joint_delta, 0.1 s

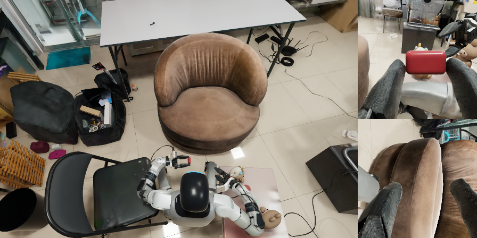R joints 33 -55 -12 -22 -33 -39 14, 207 -156 524, 65 65 -40, 40 15 90, 50. L joints -21 39 -25 4 -48 4 -63, 261 22 556, 9 -100 0, -98 -8 16, 39. Camera -171 46 1637, 56 3 -82, 5 -100 -1

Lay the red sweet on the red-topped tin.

R418538560540489447441501 L489456492511499476498461
